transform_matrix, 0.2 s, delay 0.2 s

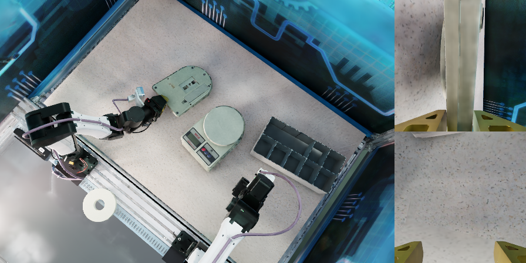R 291 -305 152, 41 0 -91, 0 -100 0, 43. L 367 138 85, 92 -15 -37, 36 -7 93, 16. Camera 138 -195 1281, 17 13 -98, 62 -79 0
right matrix: 0.914 -0.002 0.405 0.291 -0.002 -1.000 0.000 -0.305 0.405 -0.001 -0.914 0.152; gripper: 0.043
left matrix: 0.169 0.365 0.916 0.367 0.986 -0.072 -0.153 0.138 0.010 0.928 -0.372 0.085; gripper: 0.016

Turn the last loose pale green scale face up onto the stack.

right matrix: 0.914 -0.002 0.406 0.291 -0.002 -1.000 0.000 -0.305 0.406 -0.001 -0.914 0.152; gripper: 0.044
left matrix: 0.216 0.182 0.959 0.360 0.973 -0.124 -0.195 0.144 0.084 0.975 -0.204 0.161; gripper: 0.000
